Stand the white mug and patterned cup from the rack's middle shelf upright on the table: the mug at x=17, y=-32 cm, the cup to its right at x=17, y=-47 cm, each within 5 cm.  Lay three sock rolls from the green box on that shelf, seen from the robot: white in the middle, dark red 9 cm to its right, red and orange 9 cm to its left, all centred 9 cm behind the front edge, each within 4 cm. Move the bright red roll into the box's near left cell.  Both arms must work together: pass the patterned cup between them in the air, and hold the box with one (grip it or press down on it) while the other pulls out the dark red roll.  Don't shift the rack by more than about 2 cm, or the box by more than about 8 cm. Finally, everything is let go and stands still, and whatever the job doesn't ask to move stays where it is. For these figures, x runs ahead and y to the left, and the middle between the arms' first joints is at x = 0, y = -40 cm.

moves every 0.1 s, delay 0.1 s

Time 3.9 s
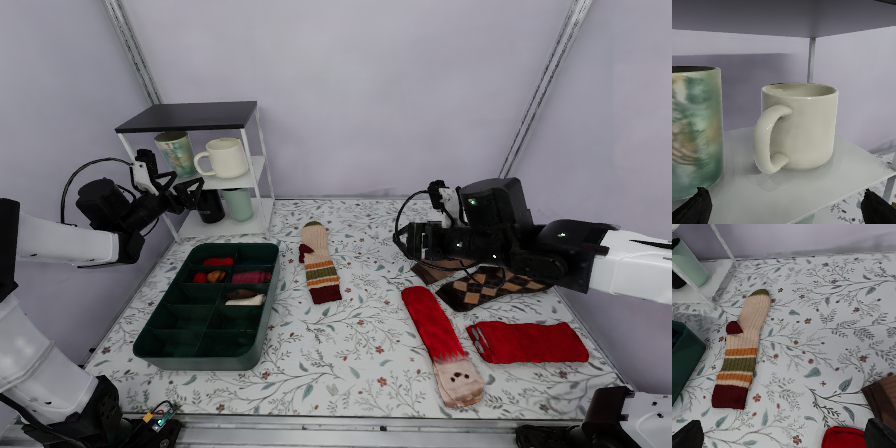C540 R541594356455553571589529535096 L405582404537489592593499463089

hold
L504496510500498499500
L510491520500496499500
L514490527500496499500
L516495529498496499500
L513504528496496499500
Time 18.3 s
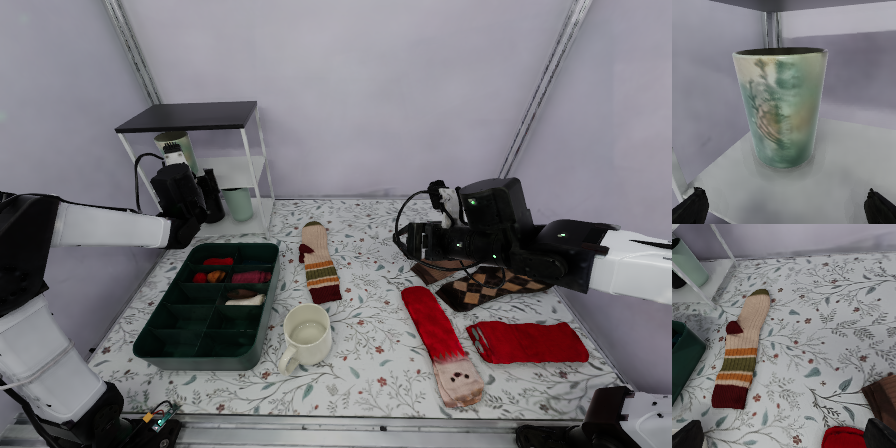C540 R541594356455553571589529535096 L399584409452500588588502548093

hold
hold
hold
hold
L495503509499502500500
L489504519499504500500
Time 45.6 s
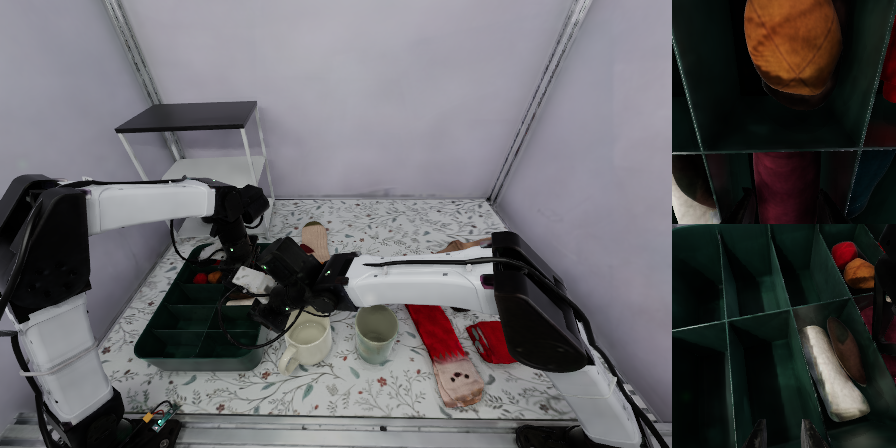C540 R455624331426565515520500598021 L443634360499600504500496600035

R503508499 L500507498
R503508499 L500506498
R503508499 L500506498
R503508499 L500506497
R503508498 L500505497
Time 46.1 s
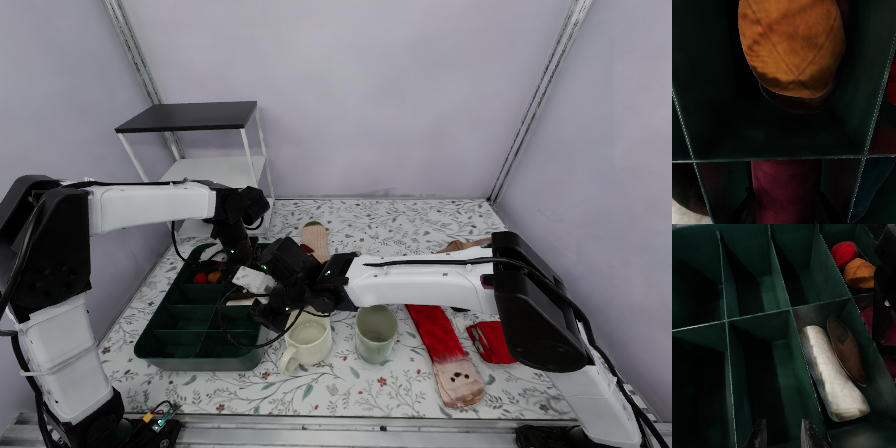C540 R455624331426565515520500598021 L443635360500600505500495600033

R503508498 L499503497
R503508499 L499502498
R503508499 L499501498
R503508499
R503508498
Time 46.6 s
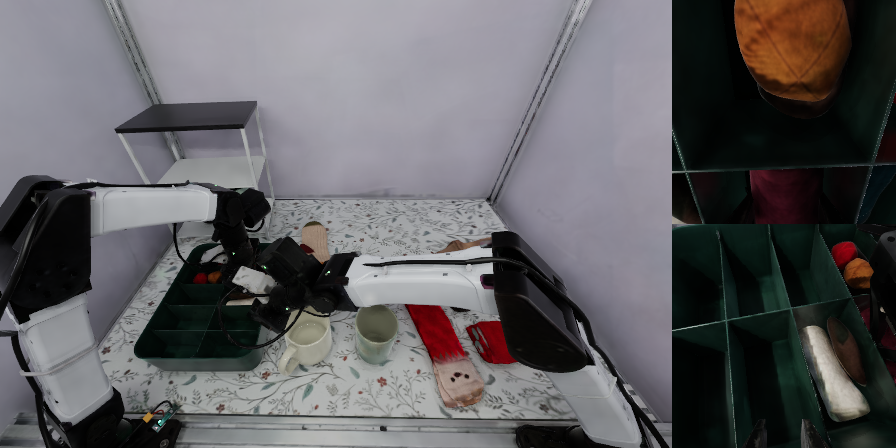C540 R455624331426565515520500598021 L443636361499600506500494600033

R503508499
R503508499 L500504499499500500495
R503508499 L500508499499500500495
R503508499 L500508499499500500494
R503508499 L500507499499500500494
R503508499 L499506499499500500495
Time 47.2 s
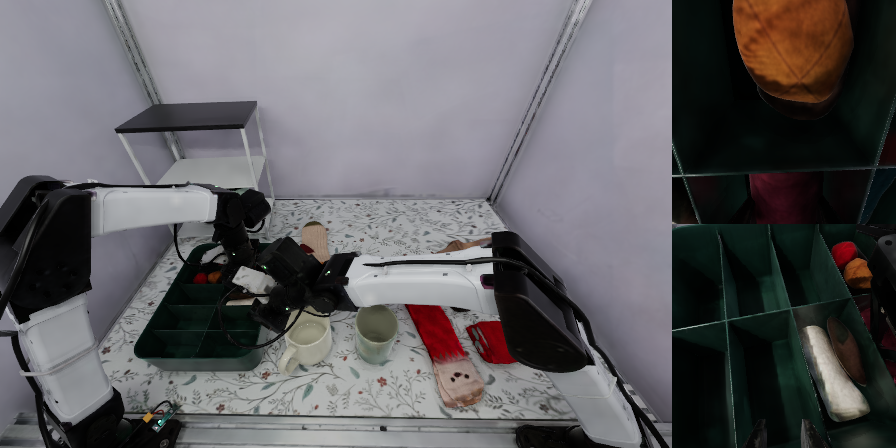C540 R455624331426565515520500598021 L443636361499600506500494600030

R503508498 L499506498498500500495
R503508498 L498497495497500501507
R503508498 L497487493497500501500
R503508499 L497478492496500501500
R503508499 L496469490496500502500
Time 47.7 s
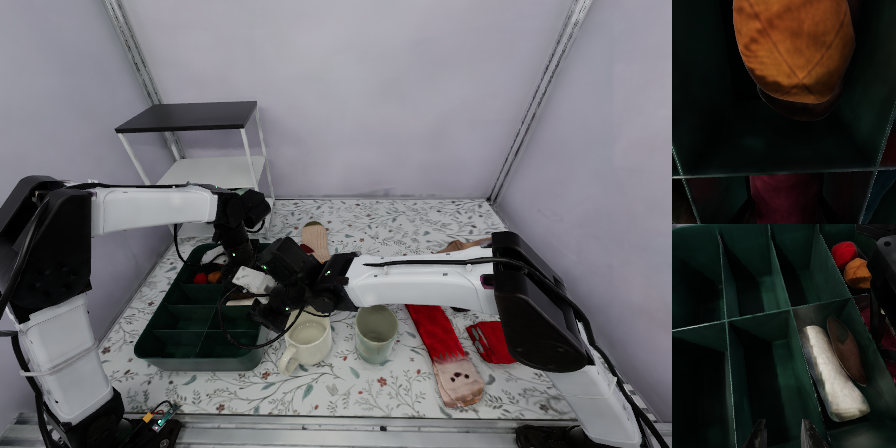C540 R455624331426565515520500598021 L443636360498600505500495600030

R503508499 L496458489496500502500
R503508499 L497449490497500501500
R503508499 L498437496501500500500
R503508499 L499429501504500499500
R502508498 L499422516515501497500
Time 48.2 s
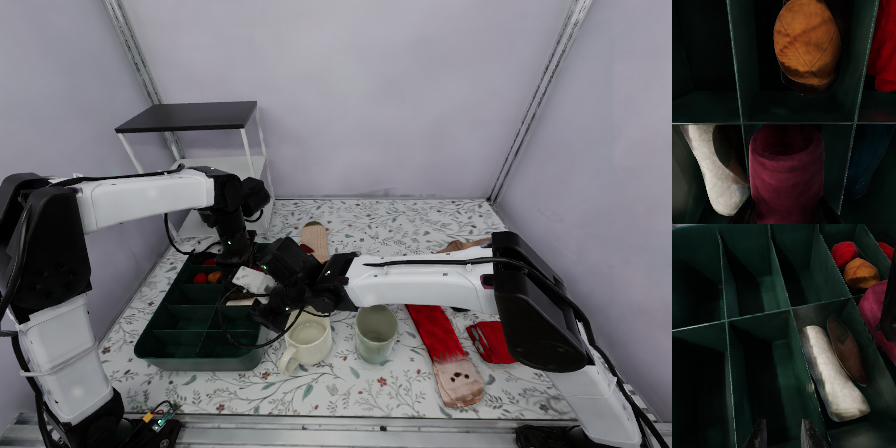C540 R455624331426565515520500598021 L443623359496600501501499600030

R503508499 L499419529525502496500
R503508499 L488419539537503496500
R503508499 L478418546547504496500
R503508499 L470418552555504496500
R502508498 L465420557560503496500
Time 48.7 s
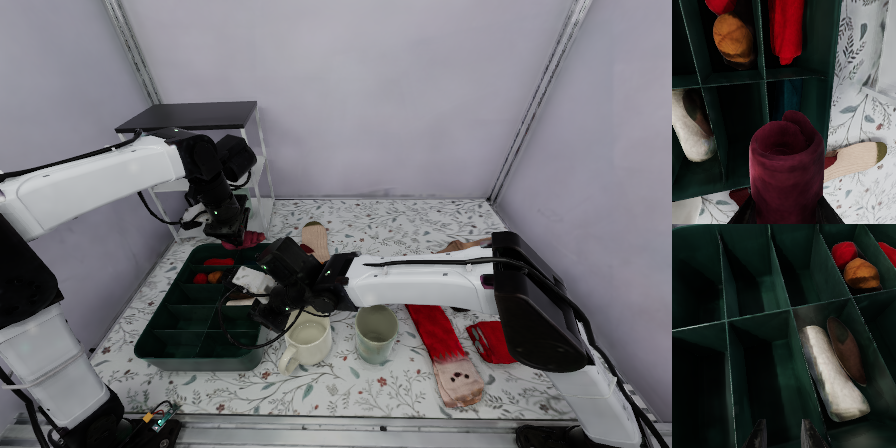C540 R455624331426565515520500598021 L442604367501596529503471596030

R503508499 L464428559559501497500
R503508499 L467435559558501498500
R503508499 L470447553550500499500
R503508499 L471454546544500500500
R502508499 L478454538537500499500
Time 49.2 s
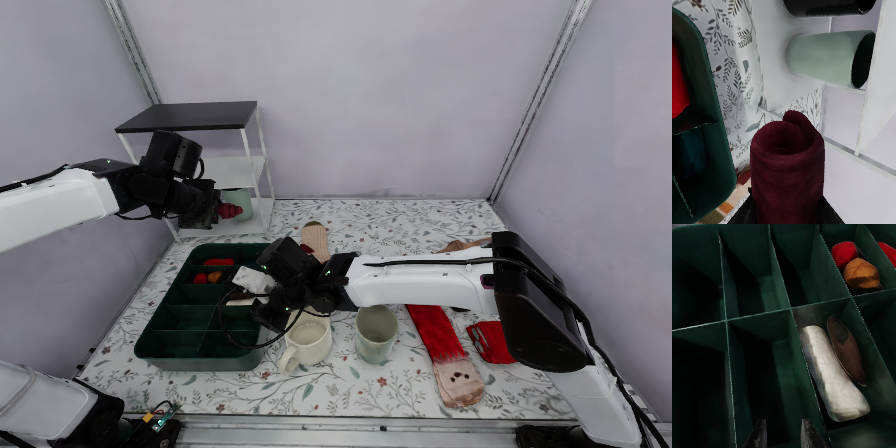C540 R455624331426565515520500598021 L428595381503570572503428570030

R503508499 L484453530531500499500
R502508498 L492451522526501499500
R503508499 L497452516521501499500
R503507499 L498456511517501499500
R503508499 L497460508514501499500
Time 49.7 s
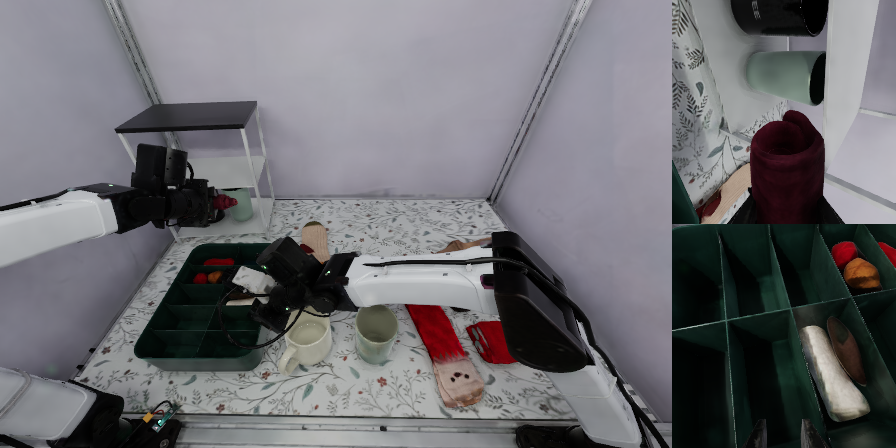C540 R455624331426565515520500598021 L424593388503555583503417555030

R502508499 L496463507513501499500
R502508499 L496464507513501499500
R502508499 L497466506512500499500
R502508499 L499474505509501499500
R502508499 L501484504505501499500
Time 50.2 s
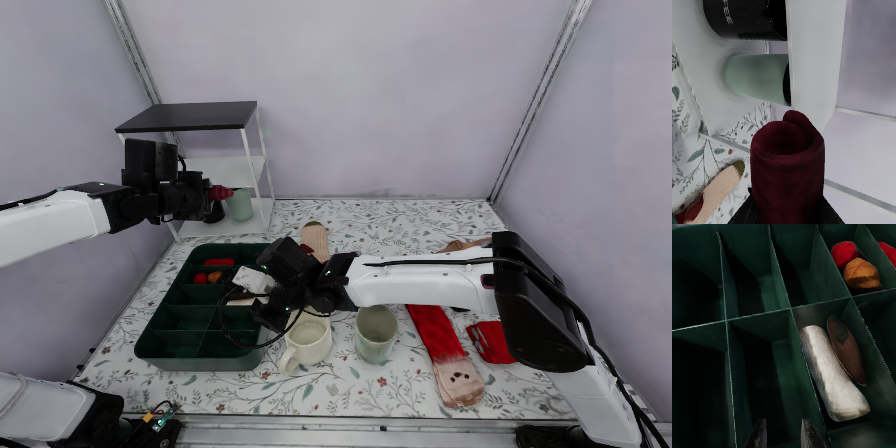C540 R455624331426565515520500598021 L423586389503548588503412548030

R503508499 L502492503
R502508499 L501496502
R502508499 L501498502
R502508499
R502508499 L501502500
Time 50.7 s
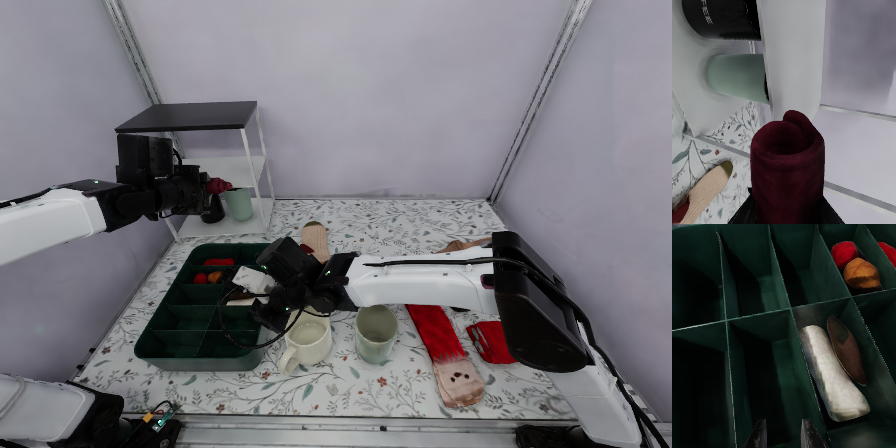C540 R455624331426565515520500598021 L423582390503544590503410544030

R502508499 L501504500
R503508499 L500505500
R502508499 L500505500
R502508499 L500505500
R502508499 L500505500
R503508499 L500505500
R495496501500500503500 L500504504
R487484503501500508500 L501504509
R484476503501500510500 L500503520
R480468503502500513500 L498502529
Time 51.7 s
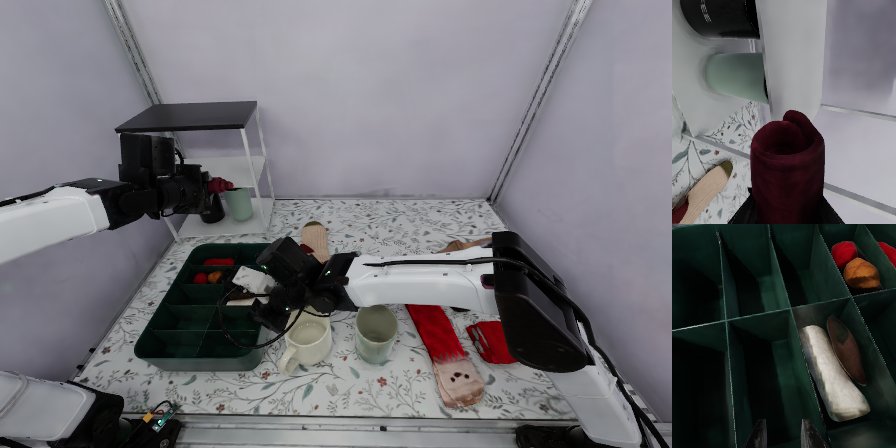C540 R455624331426565515520500598021 L423583392503545589503411545030

R481459503502500513500 L496503540
R483450503503499513500 L496504547
R484439503503499513500 L497502552502500500500
R485429503504499515500 L498499553503500500500
R483429504505498516500 L505498546503500500500
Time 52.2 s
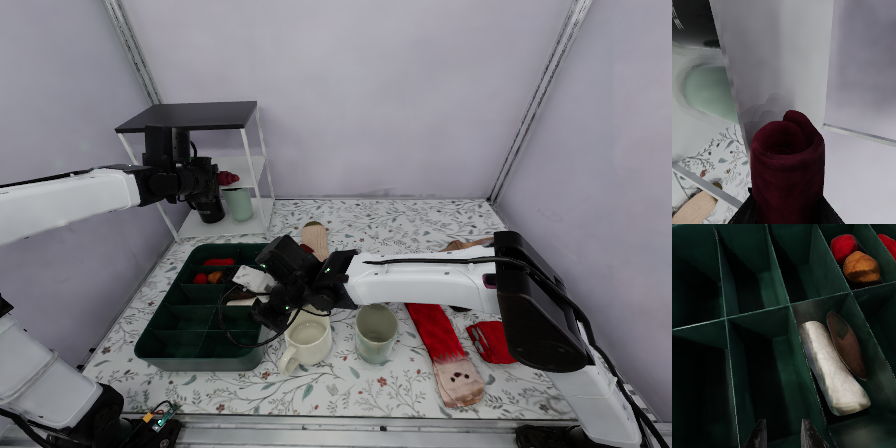C540 R457623330428568514522503598021 L421587411502547588501412547030

R480431504506498518500 L513500539
R477431505507498519500 L522502531
R475432505508498521500 L529504527
R475432506508498521500 L527509522
R475432506508498521500 L523513519
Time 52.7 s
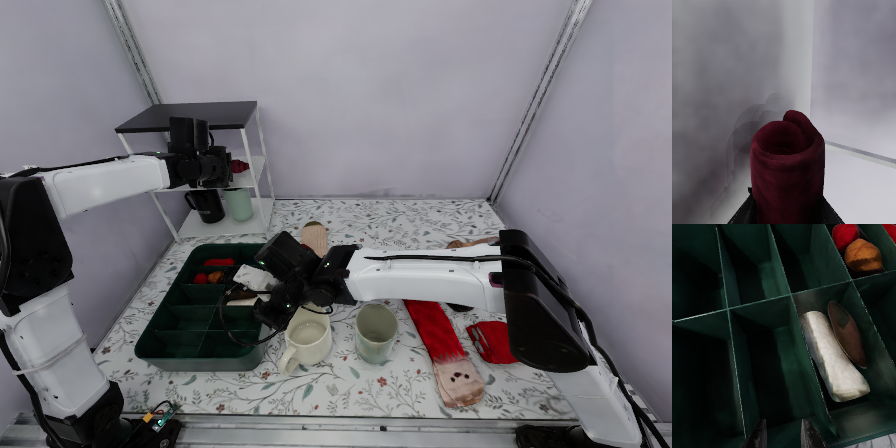C540 R458623329431571513522503597021 L427587425503545589502410545030

R475433506508498521500 L511513510
R476437506508498521500 L505512505
R480450506507498518500 L503510500498499501517
R483469505505498514500 L502507498498499501517
R485486504503499509500 L502506498498499501513
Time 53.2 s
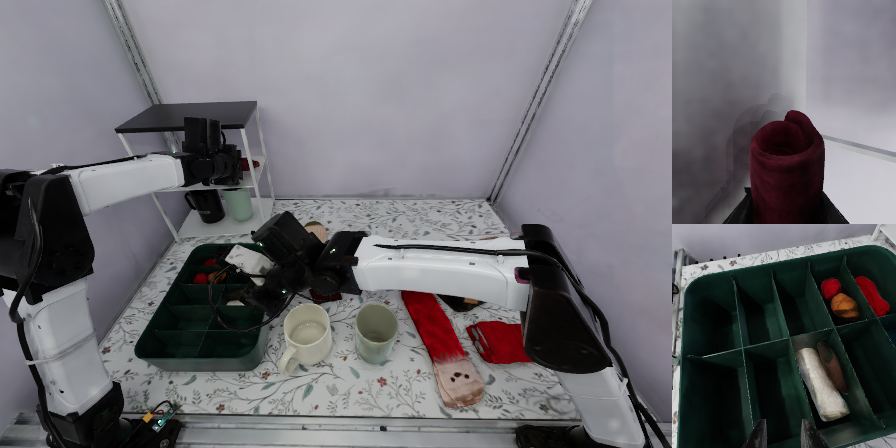C540 R454607330422560516521501598021 L429588428503544590502410543046

R489496502502499506500 L502505498
R491499502502499504500 L502505498
R494503503501500503500 L502505498
R496506502 L502505498
R498509501 L503505498
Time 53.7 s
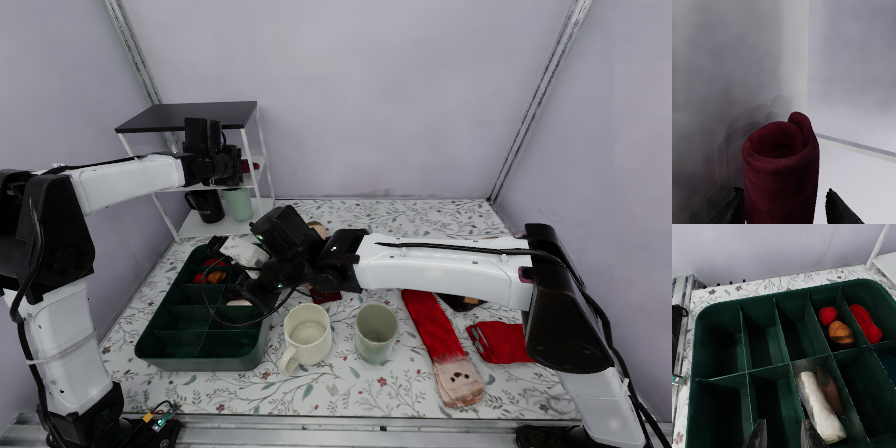C540 R452603331418555517521500598021 L429588428503544590502410544047

R500512500 L502505498
R501513500499500497500 L502504498
R501513500499500497500 L501503499
R502510500 L500503500
R502506500
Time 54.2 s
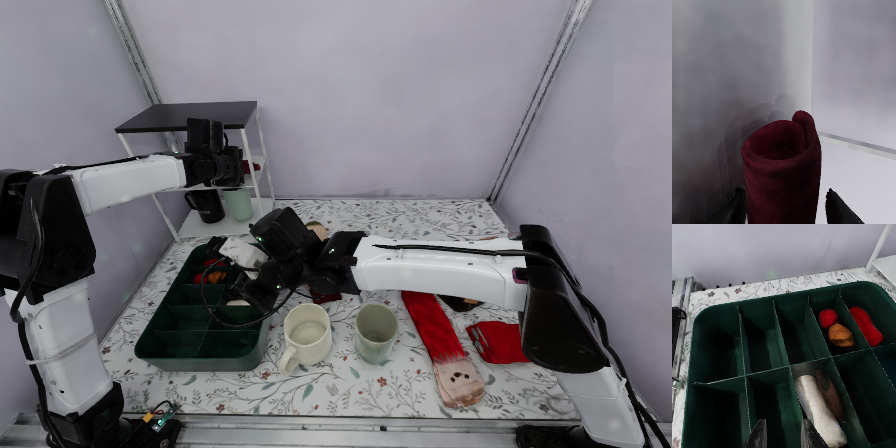C540 R451605331418554517521500598021 L430589428503545589502411545047

R502503499
R502502499
R502502499
R502502500
R502502500
R502502499
R502502499
R502502499
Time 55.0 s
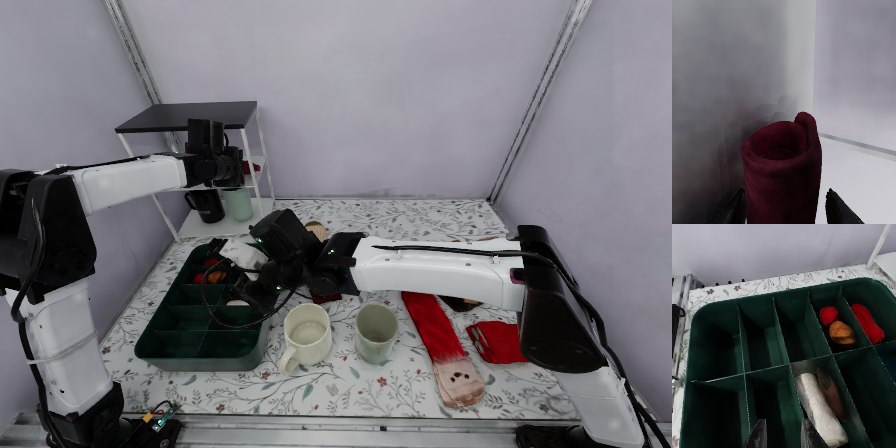C540 R451606331418555517521500598021 L430589428502545589502411545047

hold
hold
hold
R500497500
R500497500
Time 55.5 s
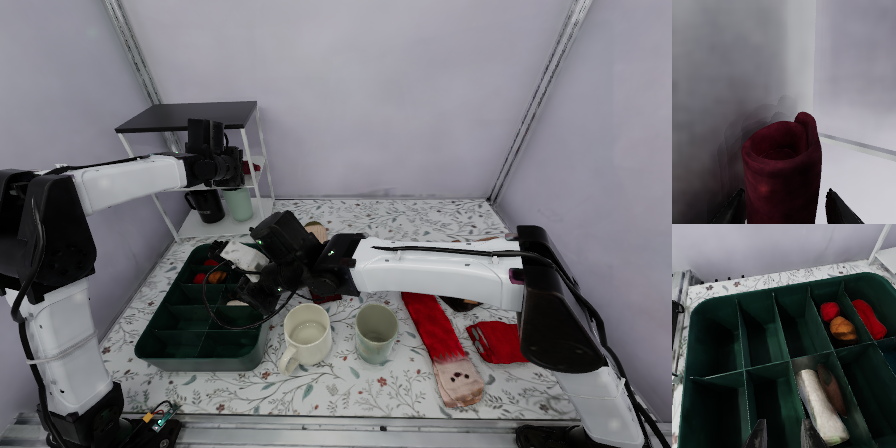C540 R452607331419556517521501598021 L430589428502545589502411545047

R500497500
R503494499501500501504 L500498488
R507492498501499502500 L500495477
R522489495501499502518 L499494463
R533479492502499504515 L497493451
R545465490503499507528 L494495438496503505500
R550454492505499509519 L490497430494506509500
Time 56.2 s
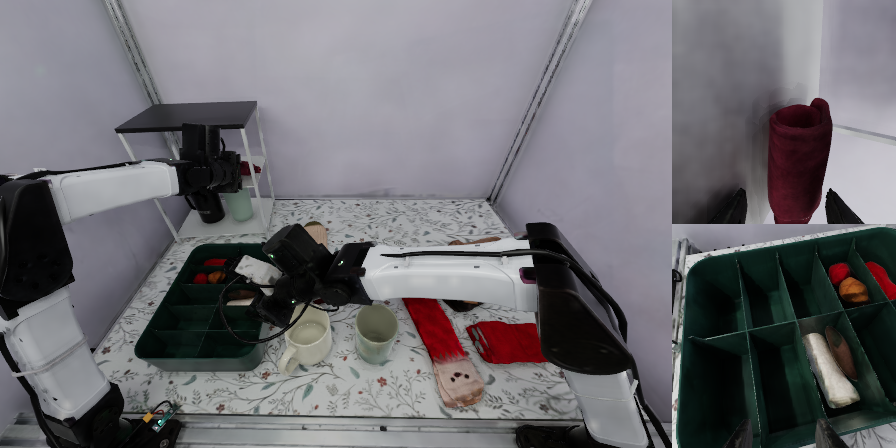C540 R460614327423562514520503598041 L430589419503545589502411545047

R553455494505499509532 L487499430492512519500
R554462494505499508520 L486503434489519528500
R549470494504499507527 L488507446487526537500
R545476494504500505515 L490516452484532543500
R531479496504499505514 L492522456481537548500
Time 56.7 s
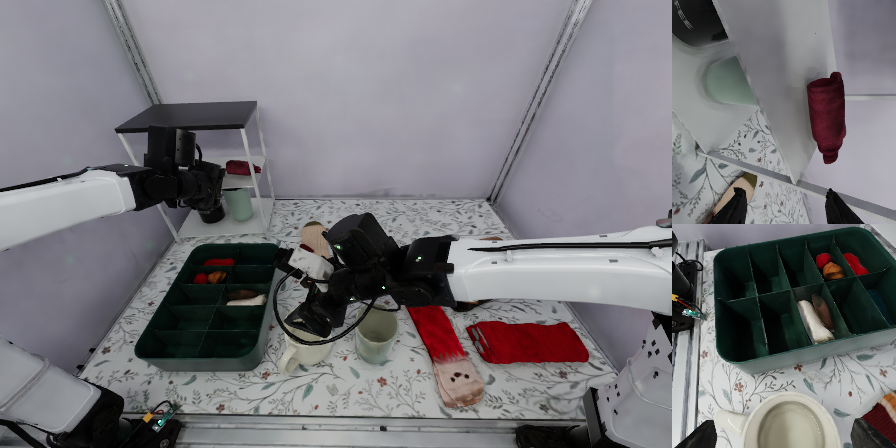C540 R484604323421560515521503598085 L427587397504553585531419550047

R520482498504499505506 L492523457480541550500
R509486501503499504500 L491518458481544549494
R503490502503499503500 L490510460483547547494
R499490503503499503500 L490508461484550544494
R499491503503499503500 L490509461484552542500
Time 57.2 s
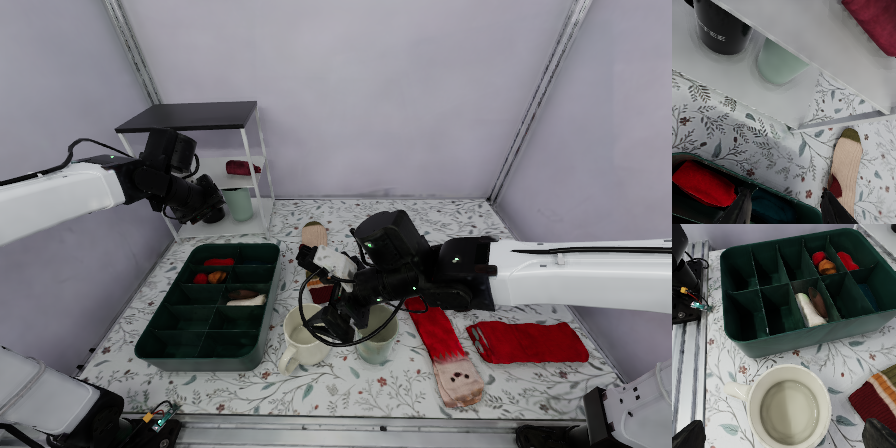C540 R491601322420558516521502598094 L425596384504576565590469531041

R499491503503499503500 L491511462483555539500
R499491503503499503500 L491512463482557537500
R499491503503499503500 L492514465482558534500
R499492502502499503500 L492519467481560531500
R499494501 L493523467480561528495
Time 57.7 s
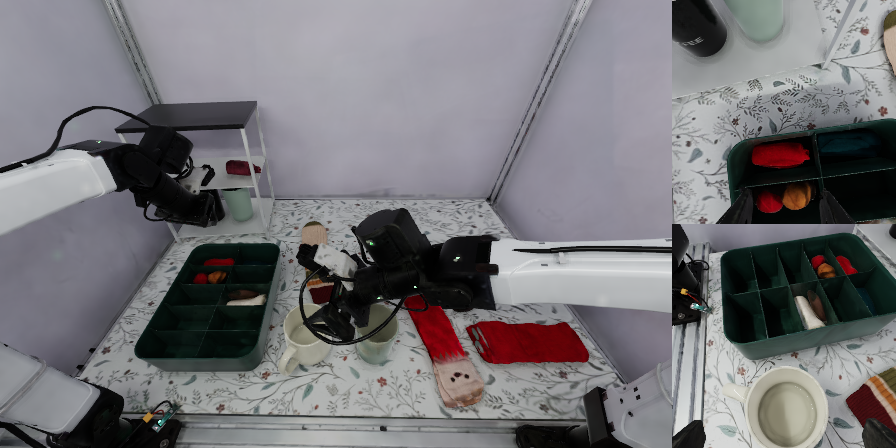C540 R491600322419557516521501598094 L422599375503587549597509479040

R499497501 L493523467479563525495
L493521469480563521495
L493520470480563518500
L493520473481560515500
L494519477481557513500
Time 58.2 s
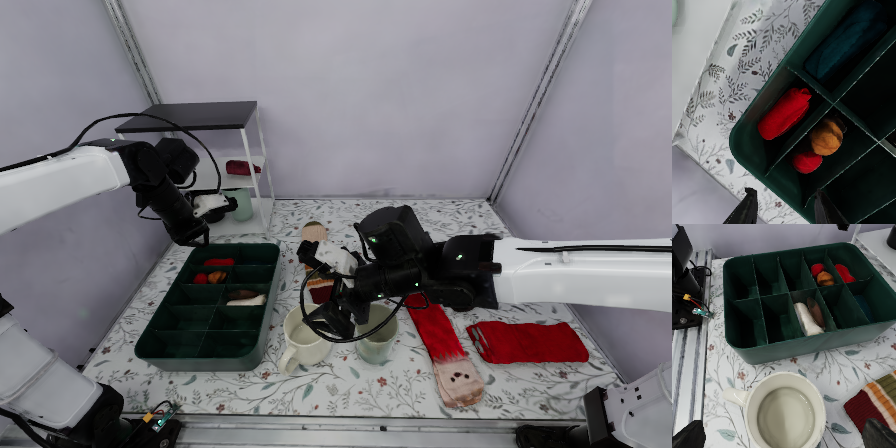C540 R491599322418555516520500598094 L419609366501597524549520415034

L497522482484549509500
L498525487486542507500
L498533485488529503500
L497541483489519502500
L497541482490510500500
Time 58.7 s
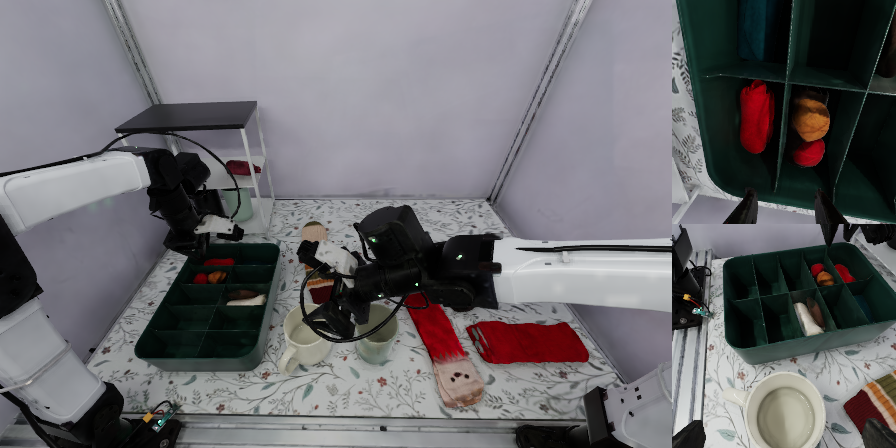C540 R491599323418555516520500598094 L419619364498600509504510401034

L498535486493506499500
L499521491496503498500
L499511493497502498500
L499506493497501498500
L499504491496501498500
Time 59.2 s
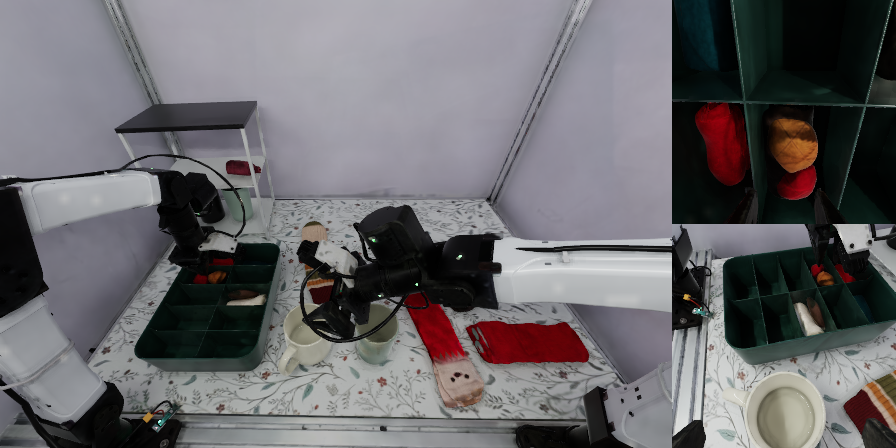C540 R491599323418555516520500598094 L419627362498600507500507400034

L498505489495501498500
L498505488495501499500
L498504488495500499500
L500503490496500498500
L501501494497500498500
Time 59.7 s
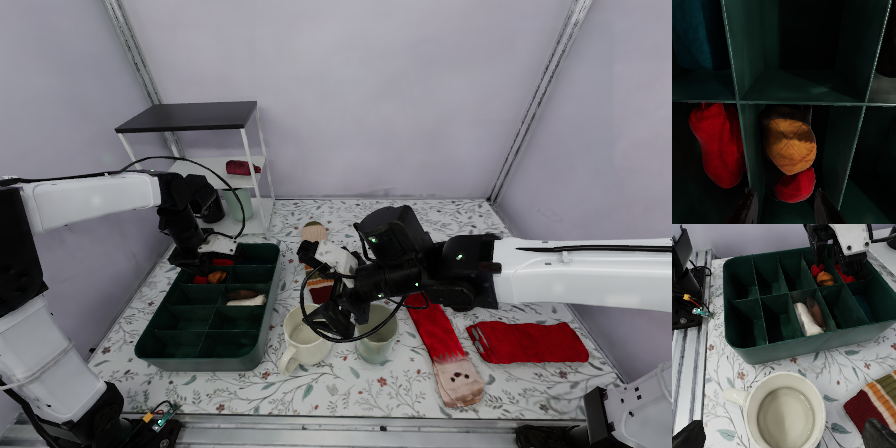C540 R491599323418555516520500598094 L418628361498600506499506400034

L501500495
L501499497
L500499498
hold
hold
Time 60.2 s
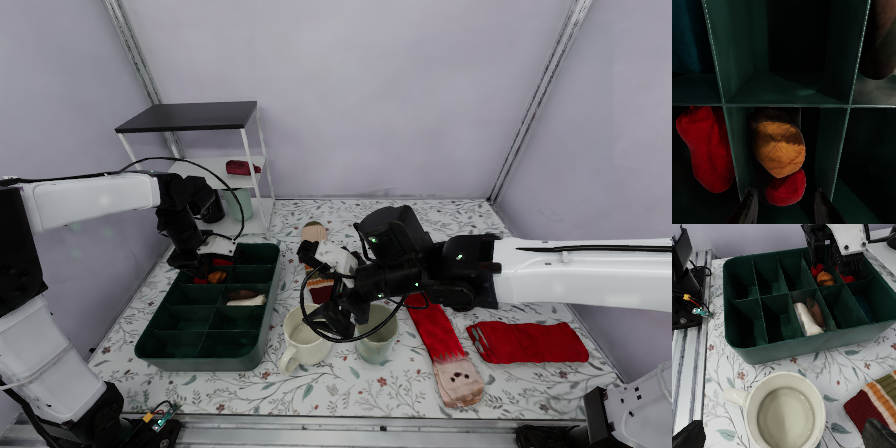C540 R491599323418555516520500598094 L418628360500600503499503400034

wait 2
L501503502
L502506502502499500500
L503510502
L503513502503498500500
L504512505504498500500
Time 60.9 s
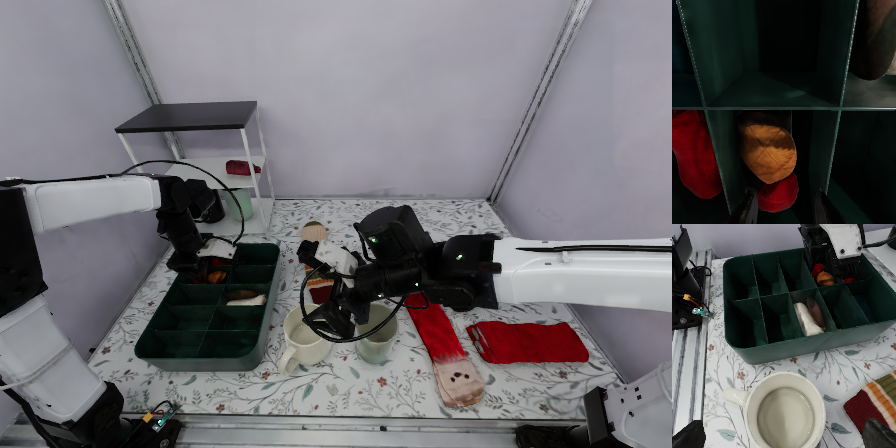C540 R491599323418555516520500598094 L418630358499600501499501400034

L503512506504498500500
L503512507504498500500
L502514506503498501500
L502511505
L502509504
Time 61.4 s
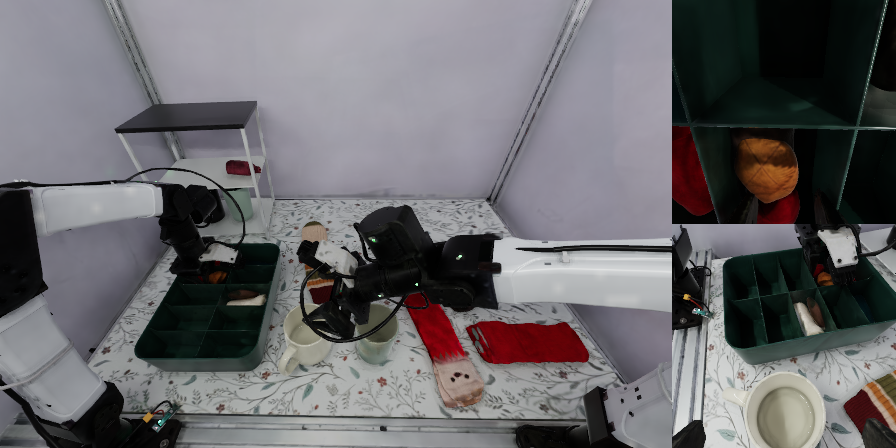C540 R491599323418555516520500598094 L418633359500600503500503400034

L502508504
L502508504
L502508504
L501508504
L501507503
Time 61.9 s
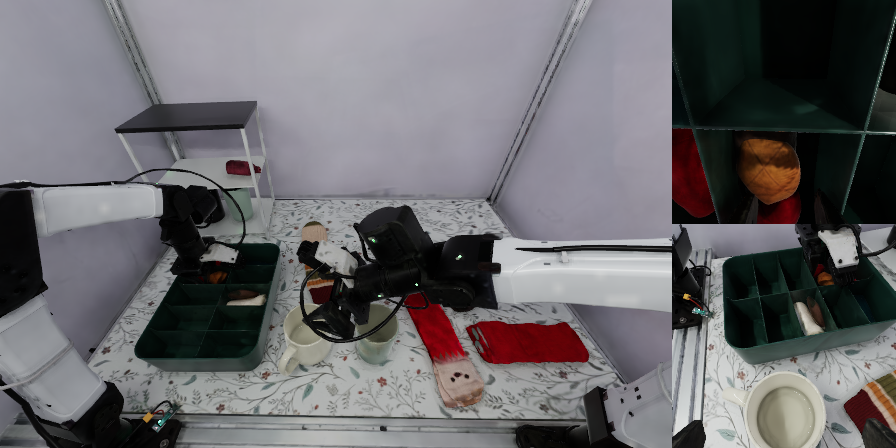C540 R491599323418555516520500598094 L418634360500600505501505400034

L501506500
L501504498
L500502496
L500501496
L500501496
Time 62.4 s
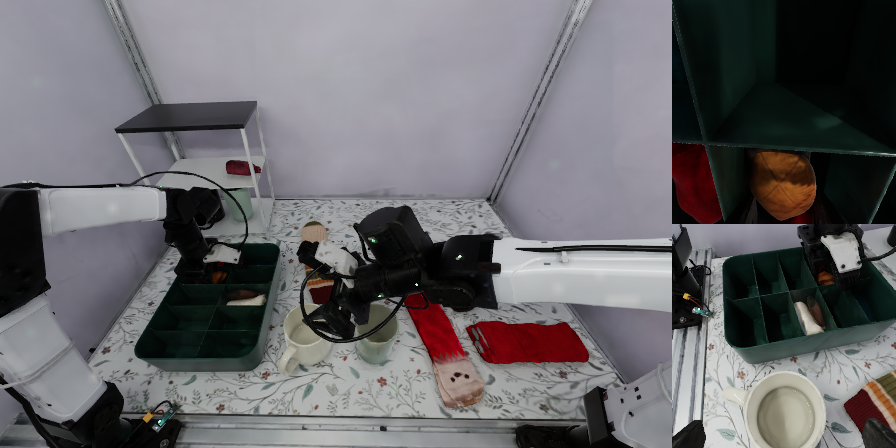C540 R491599323418555516520501598094 L419635361499600507502507400034

L500500497
L500500497
L500500497
L500500497
L500500498
L500500497
L499500498
L499500498
L500500498
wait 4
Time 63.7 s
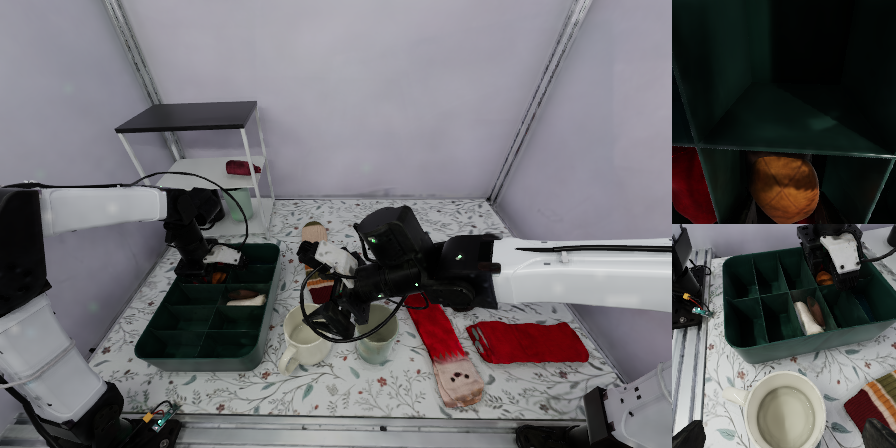C540 R491599323418555516520501598094 L419635361498600506502506400034

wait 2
L500504501500500499495
L500508501500500499495
L500508501500500499494
L500507501500500499494
L500506501500500499495
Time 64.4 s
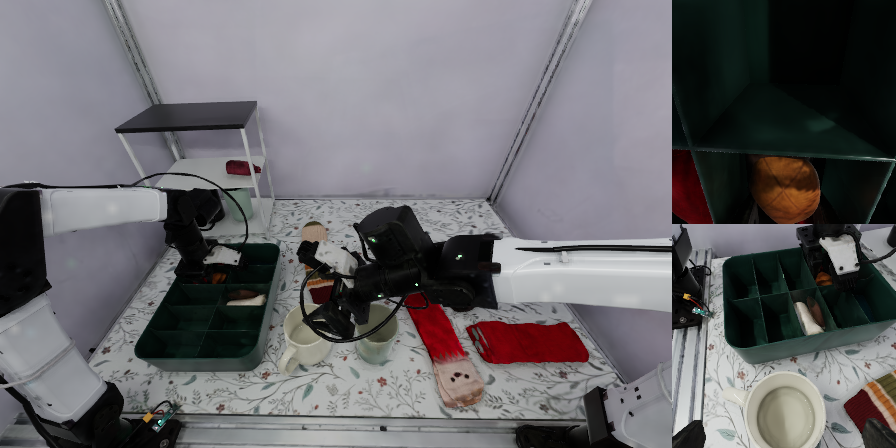C540 R491599323418555516520501598094 L419636360498600506502506400031

L500506501500500499495
L500497498499500499507
L499487496498500500500
L499478493497500500500
L499470491496500500500
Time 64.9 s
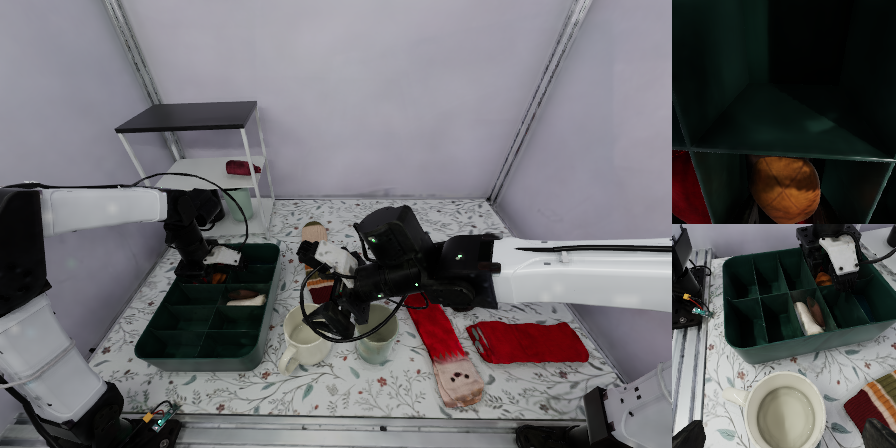C540 R491599323418555516520500598094 L419636360498600505502505400031

L499459492
L499450493499500500500
L499438499503500500500
L500427504506500499500
L498421519517500499500
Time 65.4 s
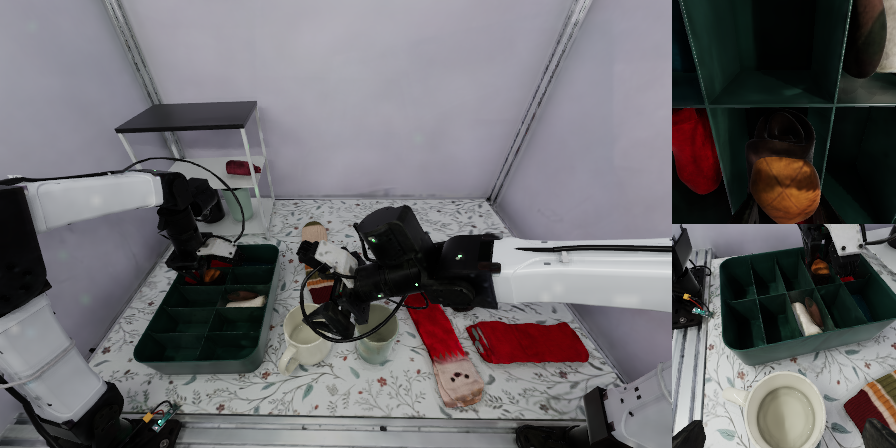C540 R491599323418555516520500598094 L418626357497600497502497400031

L495417534528499499500
L484418544541497500500
L472417551552494502500
L461417557560492504500
L455417562566490506500
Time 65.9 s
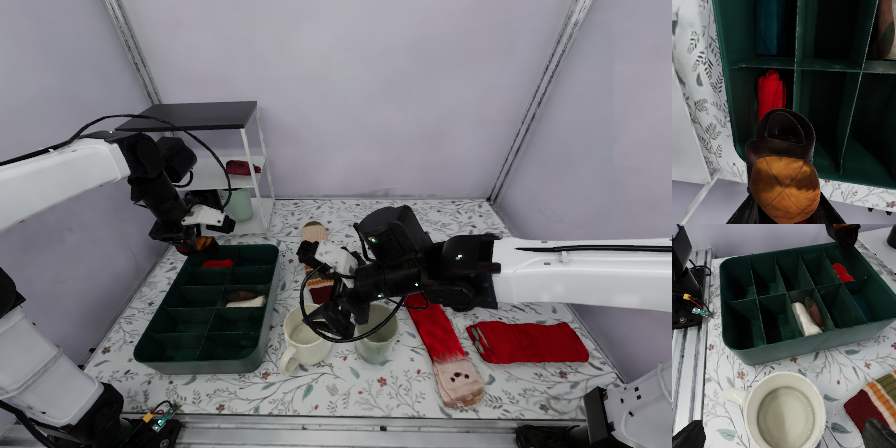C540 R491599323418555516520500598094 L416605365499597524504524403031

L456424563565490507500
L458428562564490509500
L462438556556491509500
L465443548550491509500
L472443540542492507500
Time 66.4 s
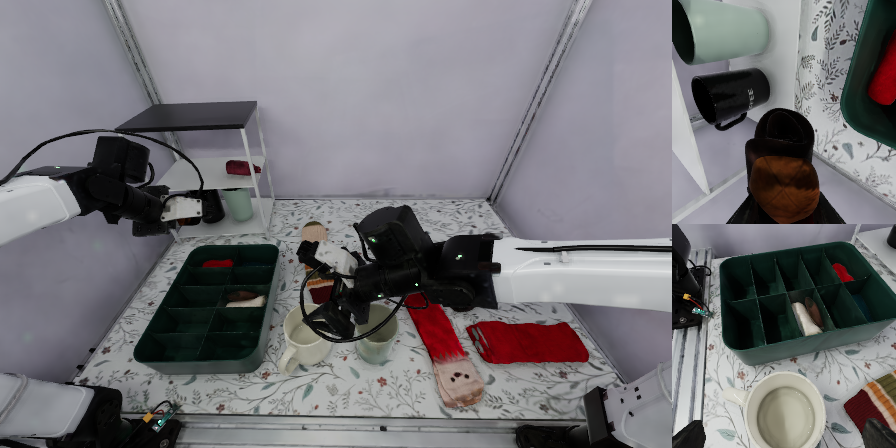C540 R491599323418555516520501598094 L402598380489571570510571430031

L477443533537493506500
L483440526531495505500
L486441519527495504500
L488444514523496503500
L488448511520495503500
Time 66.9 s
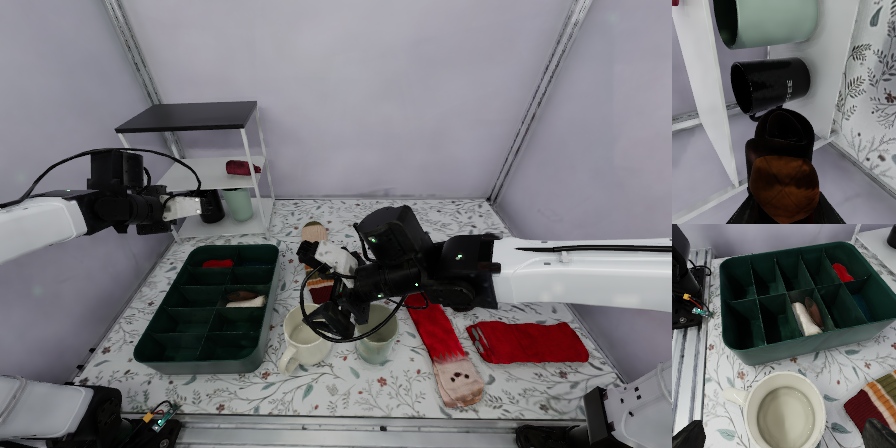C540 R491599323418555516520501598094 L399596385487559579509581441031

L488451509519496503500
L489452508518496503500
L490455508517496502500
L494464508514497502500
L497476508510498501500
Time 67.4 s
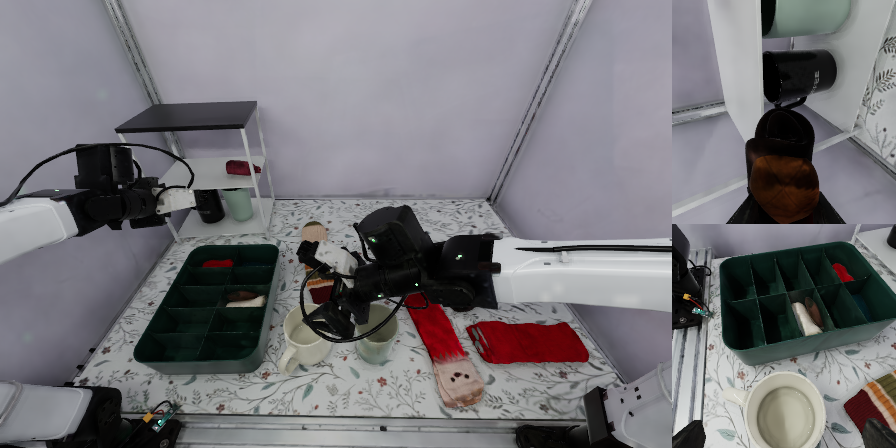C540 R491599323418555516520501598094 L397589386483551585509586450031

L499485507506499500500
L500490505503500500500
L501494504
L501498503
L501503501
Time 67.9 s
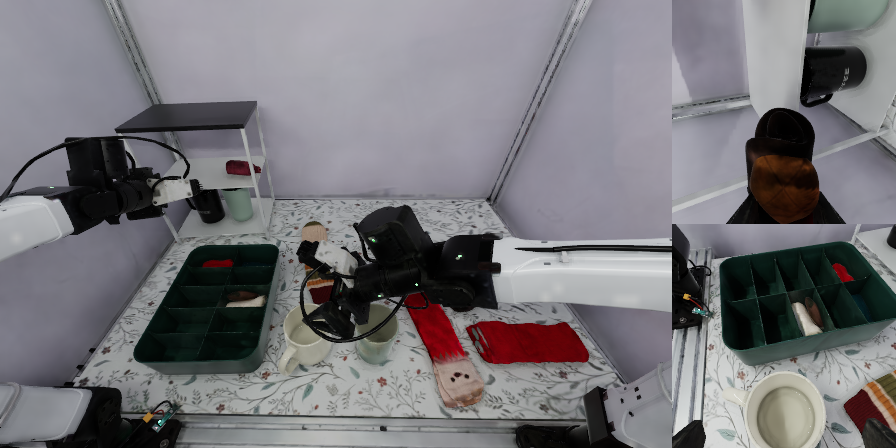C540 R491599323418555516520501598094 L396582388481544588509590457031

L501506500
L501506500
L501506500
L501506500
L501505500
L501503499
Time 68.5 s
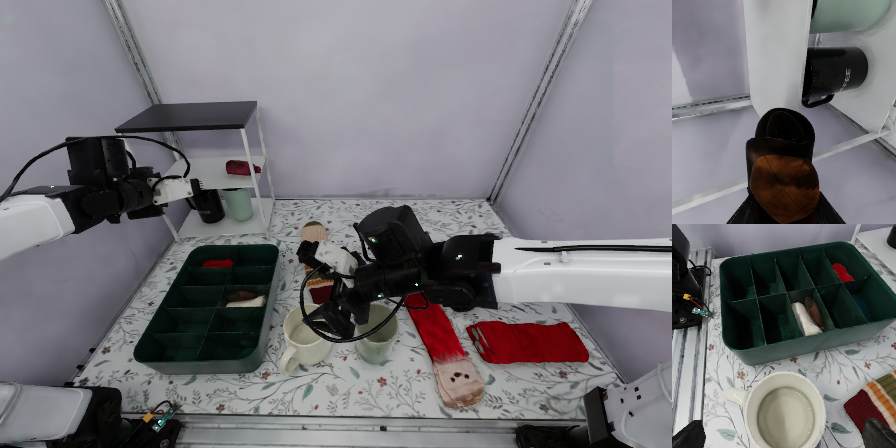C540 R491599323418555516520501598094 L396583389481544588509590457031

L501502499
L501502499
hold
hold
hold
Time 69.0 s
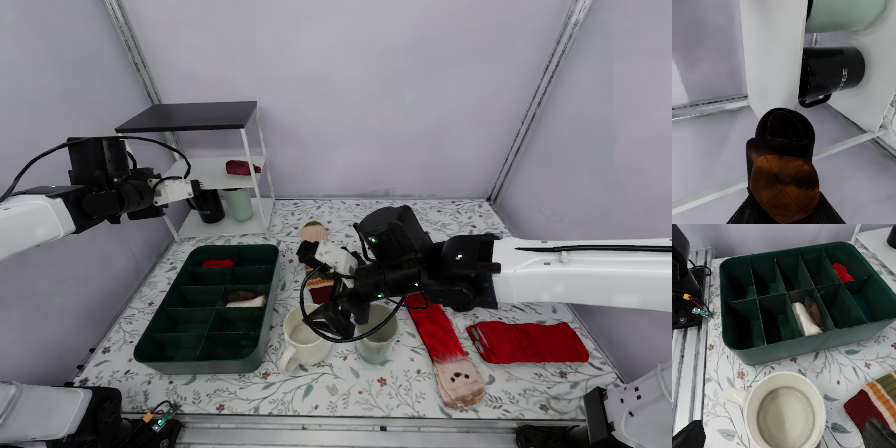C540 R491599323418555516520501598094 L396583388481545587508589456031

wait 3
L500499505
L500498509501500500500
L500499521
L500501531501501500500
L499501543
L498500550
